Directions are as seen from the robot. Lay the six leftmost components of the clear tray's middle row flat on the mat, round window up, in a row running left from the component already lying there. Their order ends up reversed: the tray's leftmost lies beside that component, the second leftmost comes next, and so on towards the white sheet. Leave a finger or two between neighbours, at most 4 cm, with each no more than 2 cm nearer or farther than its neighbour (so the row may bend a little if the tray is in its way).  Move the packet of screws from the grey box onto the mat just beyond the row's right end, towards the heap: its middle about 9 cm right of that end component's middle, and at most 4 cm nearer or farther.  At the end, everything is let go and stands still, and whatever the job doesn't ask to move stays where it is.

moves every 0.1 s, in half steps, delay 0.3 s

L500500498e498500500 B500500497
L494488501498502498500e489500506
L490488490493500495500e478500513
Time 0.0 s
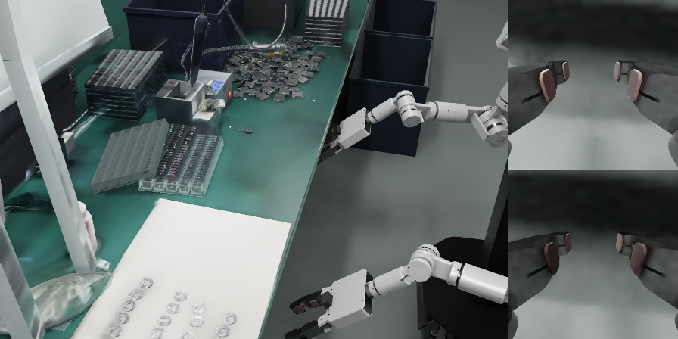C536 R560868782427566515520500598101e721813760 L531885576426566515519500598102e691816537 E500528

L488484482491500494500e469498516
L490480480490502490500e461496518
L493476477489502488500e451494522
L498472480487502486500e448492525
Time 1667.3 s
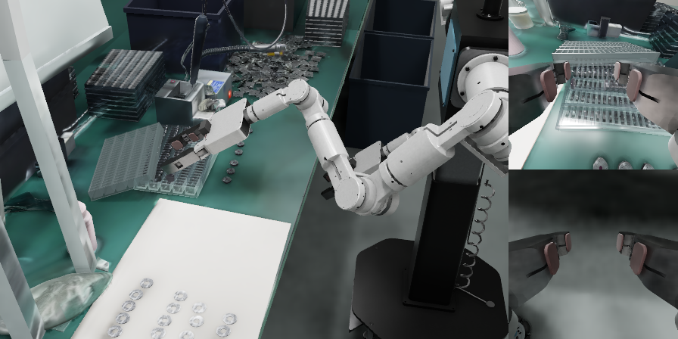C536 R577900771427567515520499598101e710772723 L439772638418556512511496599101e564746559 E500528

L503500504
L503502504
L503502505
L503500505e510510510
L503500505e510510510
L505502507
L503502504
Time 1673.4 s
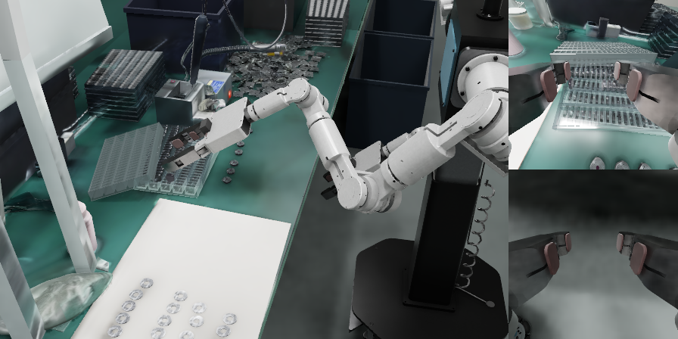C536 R577900771427567515520499598101e710772723 L440772640418556512511496599101e566748562 E500528

L500500500
hold
hold
L498500502
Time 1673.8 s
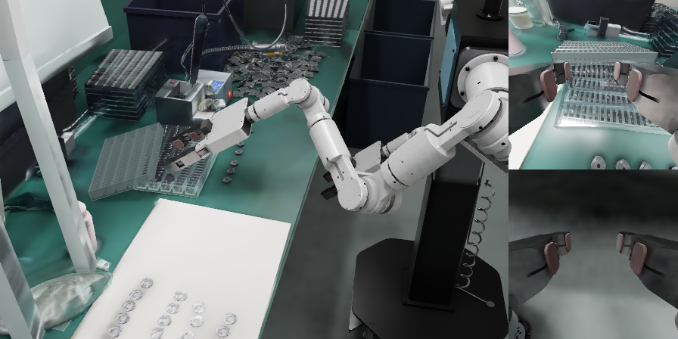C536 R577900771427567515520499598101e710772723 L440772639418556512511496599101e566748562 E500528

L499502504
L499502504
L499502504
hold
L501500504
L501502504
L501504504
L501502504
hold
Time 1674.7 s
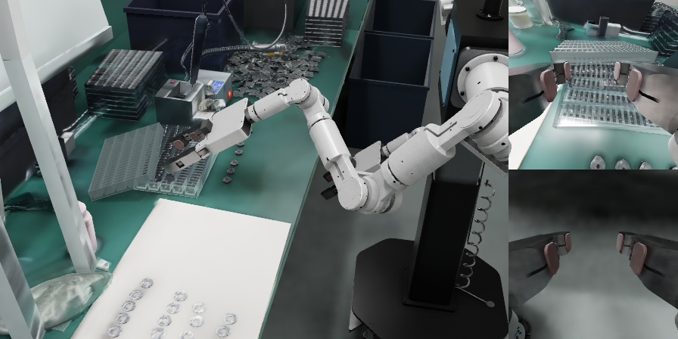C536 R577900771427567515520499598101e710772723 L440772640418556512512496599101e566748562 E500528

hold
hold
hold
L500504502
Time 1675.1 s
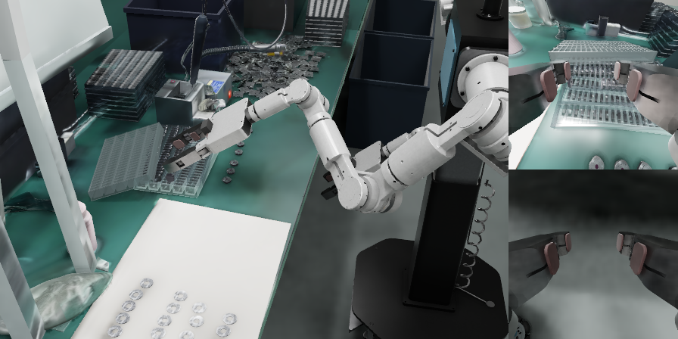C536 R577900771427567515520499598101e710772723 L440772640418556512511496599101e566748563 E500528

L501506504
L501504504
L500504502
hold
L500504500
L500504500
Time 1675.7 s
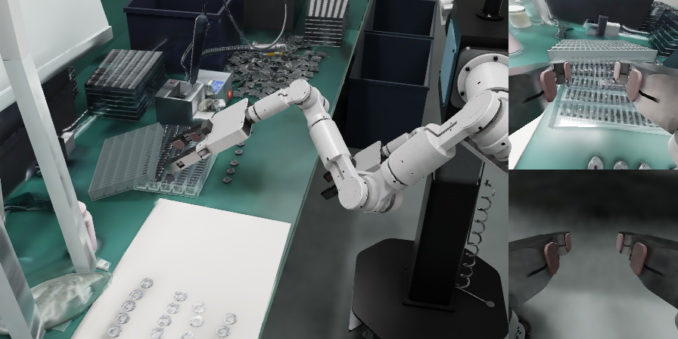C536 R577900771427567515520499598101e710772723 L440773641418556512511496599101e566748563 E500528

L500506500
L500504500
L500504500
L500504502
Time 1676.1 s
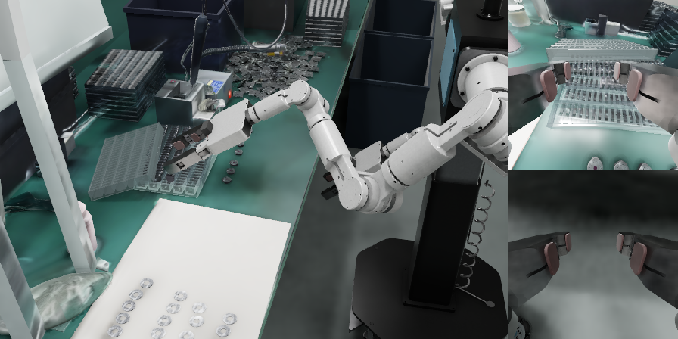C536 R577900771427567515520499598101e710772723 L440774641418556512512496599101e566749563 E500528

L500506500
hold
L500504500
L500504500
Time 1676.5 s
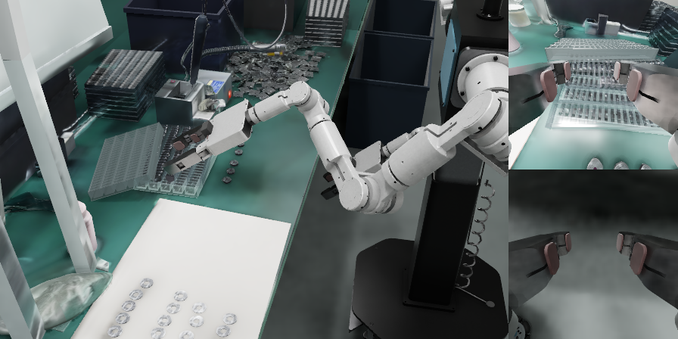C536 R577900771427567515520499598101e710772723 L440775641418555512512496599101e567749563 E500528

hold
hold
hold
hold
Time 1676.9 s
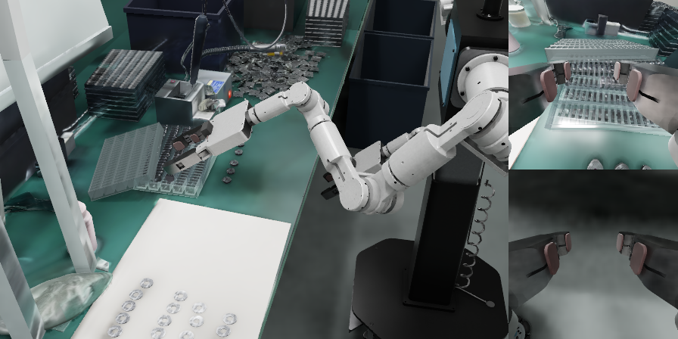C536 R577900771427567515520499598101e710772723 L440775641417555512512496599101e567749563 E500528

L500504500502500498500
L498504500501500494500
L498502502498500492500
L496500501499500494500
L496500501501500494500
L496500501498500492500
L494500501498498492500e478470502
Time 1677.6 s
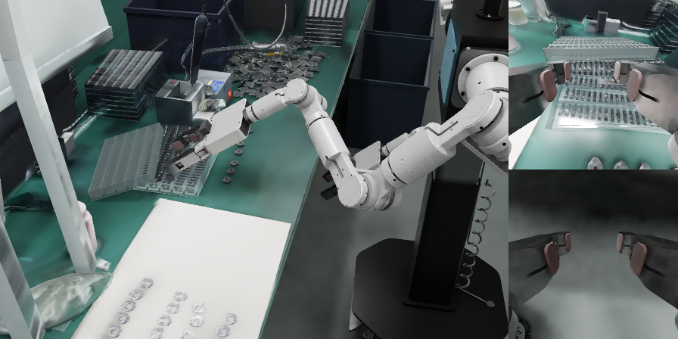C536 R576900771427567515519499598101e710772723 L440775642420558512512496599101e565746564 E500528

L494500501501498494500e479472498
L496500499
L498502498
L498502500
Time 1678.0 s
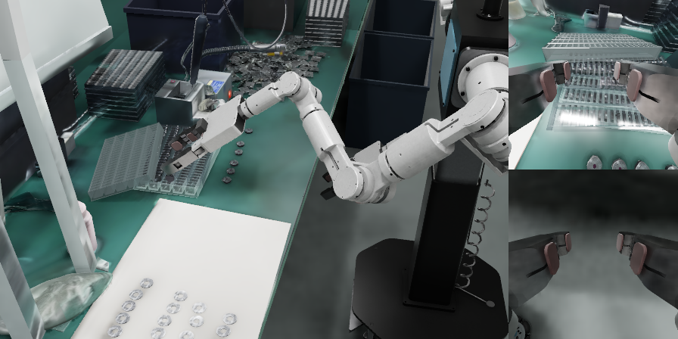C536 R576900771427567515519499598101e710772723 L438775642423563511511496599101e562742565 E500528

L498504500
hold
Le495494495
L502500500e495494493
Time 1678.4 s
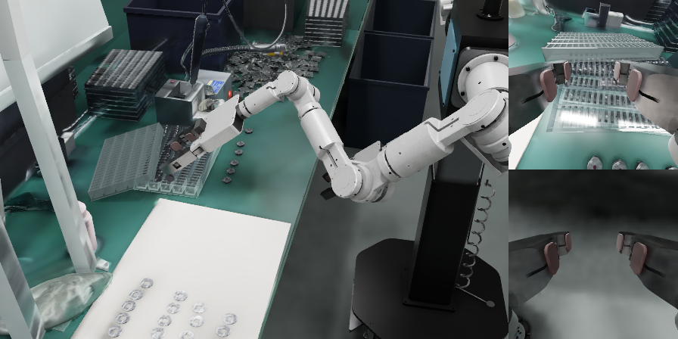C536 R576900771427567515519499598101e710772723 L438775642423563511511496599101e561741565 E500528

L502496500
hold
hold
L500502498
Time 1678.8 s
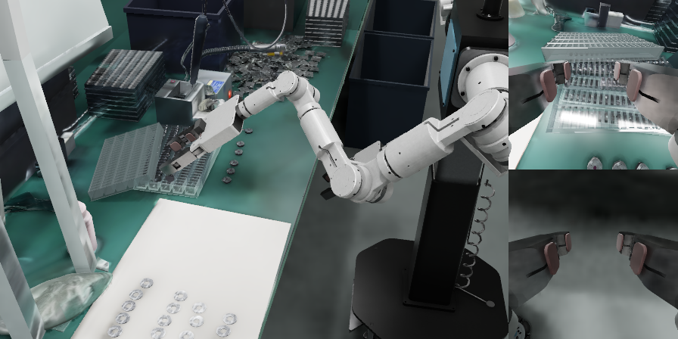C536 R576900771427567515519499598101e710772723 L438775641423563511511496599101e561740564 E500528

L498504500
hold
hold
hold
L502500500
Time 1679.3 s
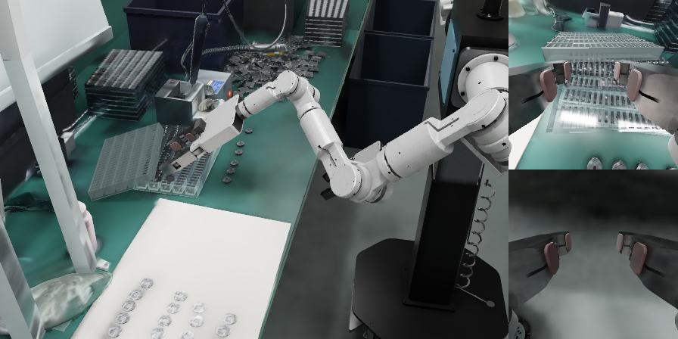C536 R576900771427567515519499598101e710772723 L438775641423563511511496599101e561740564 E500528

L504498497
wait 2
L498502500
L496502501
hold
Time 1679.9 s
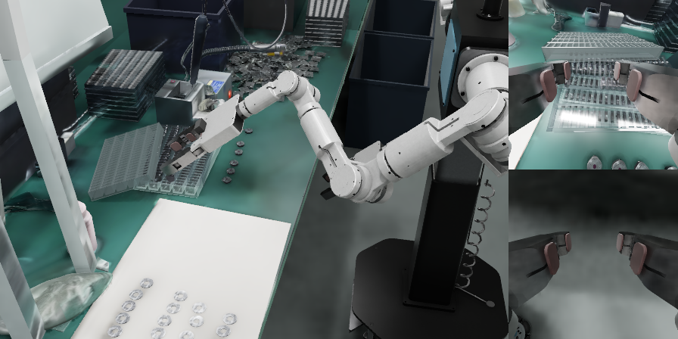C536 R576900771427567515519499598101e710772723 L438775641423563511511496599101e561740564 E500528

hold
hold
L502500500
L504498499
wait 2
L498502500
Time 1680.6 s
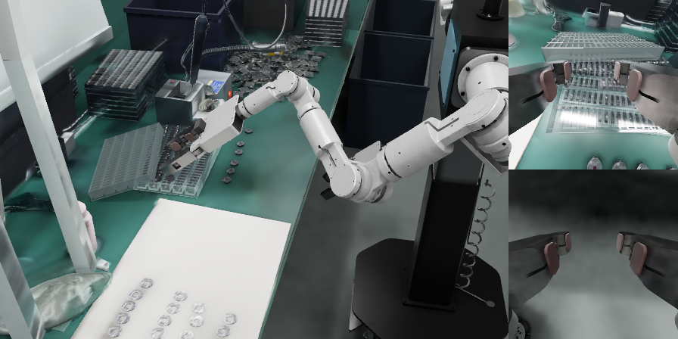C536 R576900771427567515519499598101e710772723 L438775641423563511511496599101e561740564 E500528

L496502501
L498502500
hold
hold
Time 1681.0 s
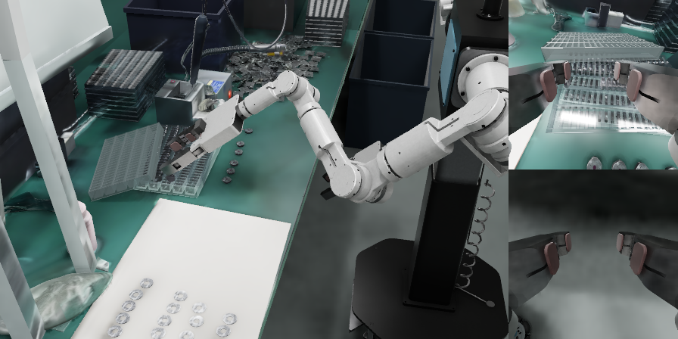C536 R576900771427567515519499598101e710772723 L438776641423563511511496599101e560740564 E500528

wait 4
L502498500498500492500
L502494500497500484500
L498490500500500490500
L500494502
L498500500
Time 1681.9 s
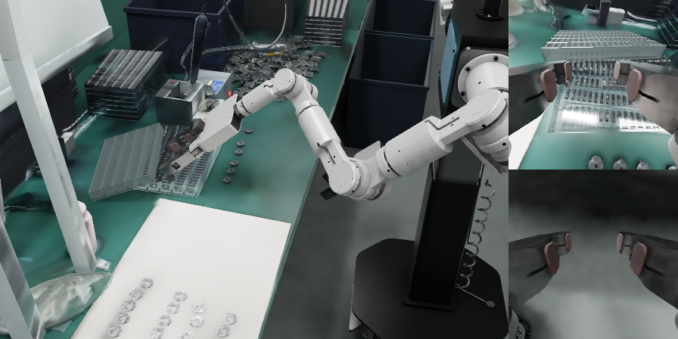C536 R576900771427567515520499598101e710772723 L438776641428568511511496599101e559737566 E500528

L496502501
Le492492491
Le492492491
hold
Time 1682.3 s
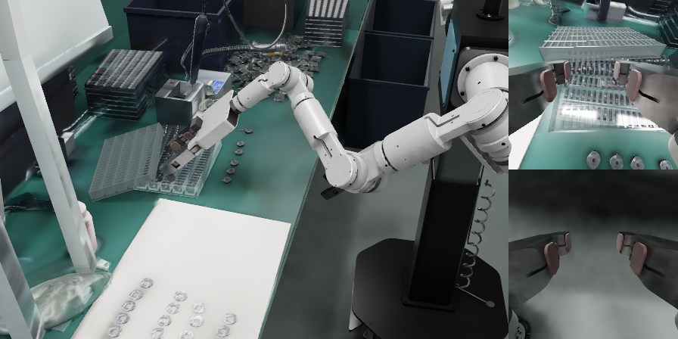C536 R576900771427567515520499598101e710772723 L438776642428569511511496599101e558734567 E500528

hold
hold
hold
hold
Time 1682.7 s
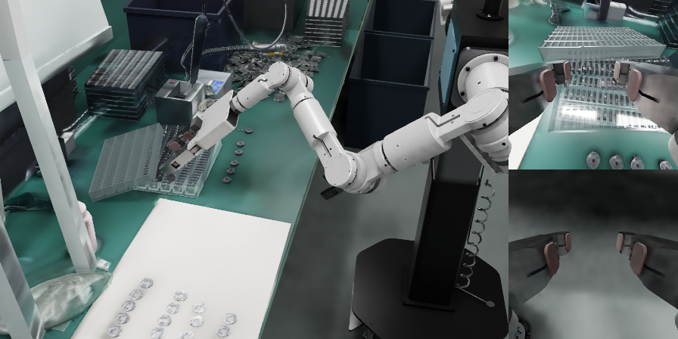C536 R576900771427567515520499598101e710772723 L438776642428569511511496599101e557734566 E500528

hold
L502498500
L502494500
L500490500
L498488500
L498486500
L498486500
L496486501e489484496
L496486501e489482496
L496484501
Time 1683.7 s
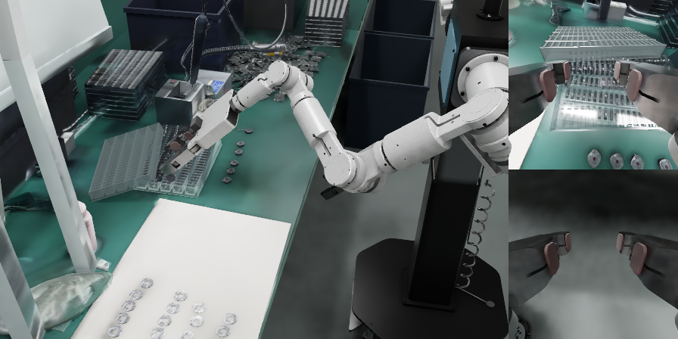C536 R576900771427567515520499598101e710772723 L438775641429569511511496599101e556732566 E500528

L502488498499500504500
L504492497500500508500
L505496497502500508500
L505500495502500508500
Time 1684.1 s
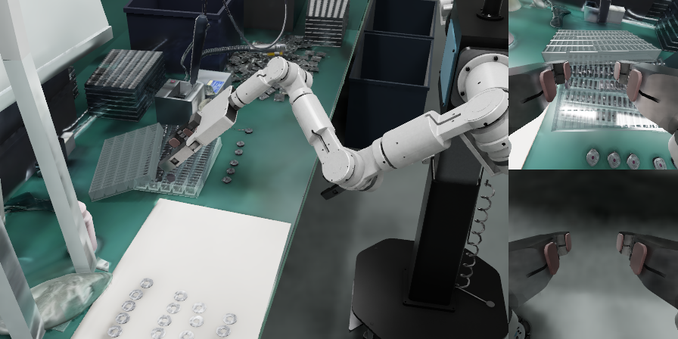C536 R576900771427567515520499598101e710772723 L437772641428569510511496599101e556732565 E500528

L505500495499500506500
L505498495499500506500
L504496499
L504502497501502504500
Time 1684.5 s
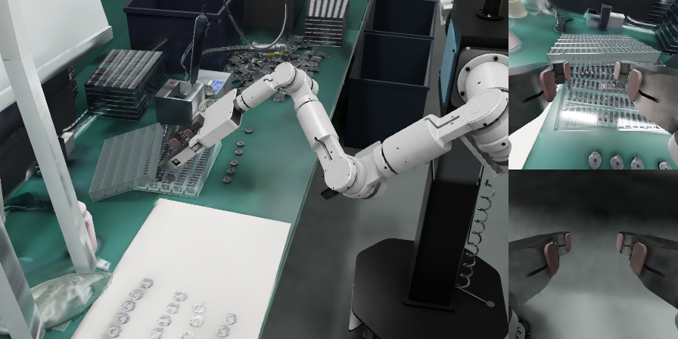C536 R576900771427567515520499598101e710772723 L438772640424565510510496599101e557735563 E500528

L504500497501502506500e518528496
L505502495501500506500e521532502
L505504497501500506500
L505502497499500506500
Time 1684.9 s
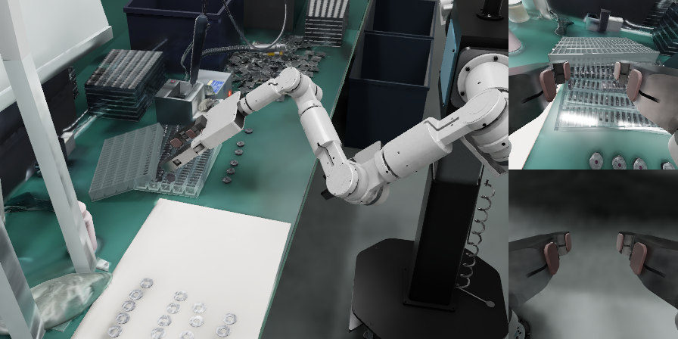C536 R576900771427567515520499598101e710772723 L439772639422561511511496599101e559739561 E500528

L505500495499500506500
L505500497501500506500
L503500495e519524502
Le514516509
